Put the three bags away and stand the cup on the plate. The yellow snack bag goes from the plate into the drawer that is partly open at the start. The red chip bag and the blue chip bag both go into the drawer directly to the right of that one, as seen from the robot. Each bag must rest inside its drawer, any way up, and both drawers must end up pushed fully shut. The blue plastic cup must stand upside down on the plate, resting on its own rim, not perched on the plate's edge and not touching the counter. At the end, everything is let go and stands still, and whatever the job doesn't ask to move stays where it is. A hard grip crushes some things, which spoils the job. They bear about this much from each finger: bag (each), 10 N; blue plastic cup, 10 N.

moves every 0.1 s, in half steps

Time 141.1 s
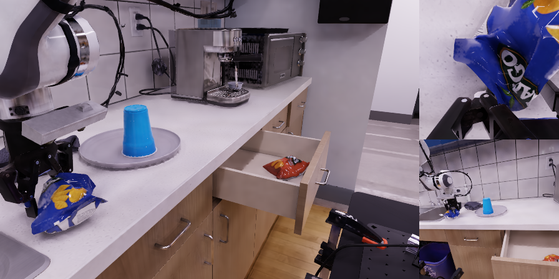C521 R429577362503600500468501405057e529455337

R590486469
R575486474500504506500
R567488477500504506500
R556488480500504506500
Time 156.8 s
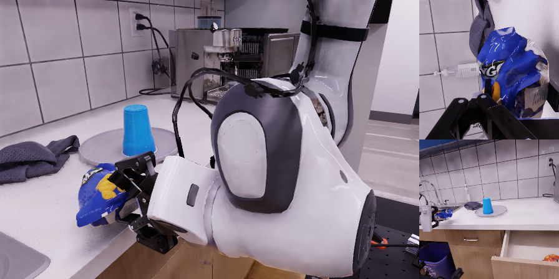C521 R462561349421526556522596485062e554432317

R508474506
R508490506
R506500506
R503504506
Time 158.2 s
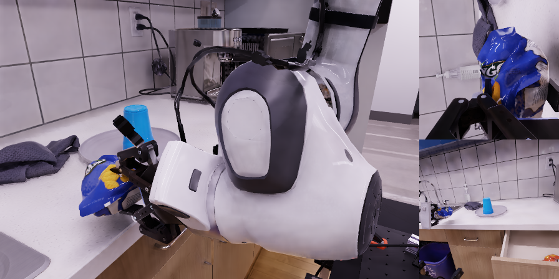C521 R463559350422527557522596484062e557430318

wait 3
R509498527497512497500
R519496557494524494500
R520492567493528493500
R523488578492530494500
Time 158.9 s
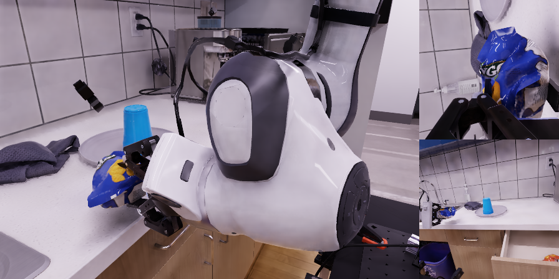C521 R465559355428530563523595481062e557430319

R527484588492532494500
R530486588492532494500
R535488591494532494500
R538488591496530496500
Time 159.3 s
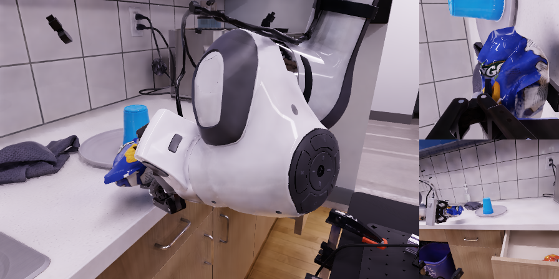C521 R470558369441535573522594473062e560428322

R541490594496530496500
R533494571497522497500
R536494571497520497500
R538496574499520499500
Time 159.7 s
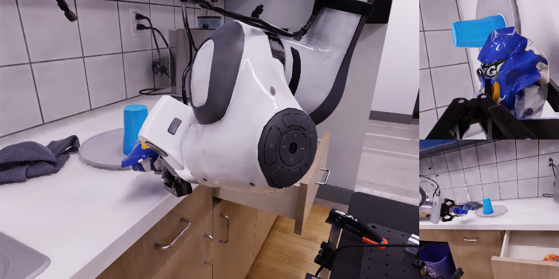C521 R474557380451537579519593469062e561428325

R547496586499522499500
R538496569499518499500
R538496571499518499500
R541496574500518500500
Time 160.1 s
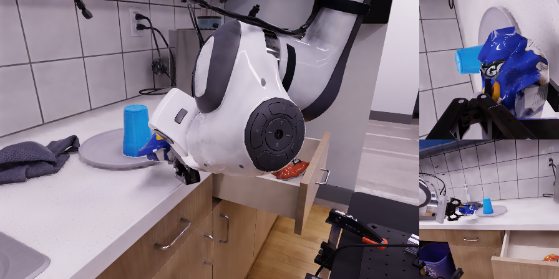C521 R480557390459537583517593467062e561428327

R548496584500522500500
R540498567500516500500
R540500570499518499500
R540500573499518499500
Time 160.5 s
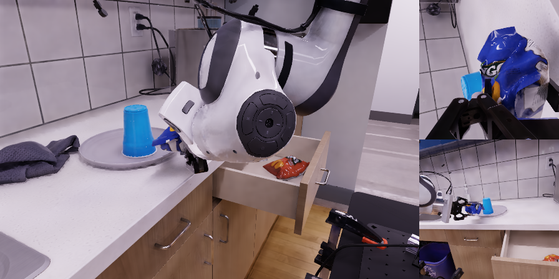C521 R485556399466537586514593465062e561428329

R547502586500522500500
R537502570501516499500
R538506571500518497500
R540508576500518497500
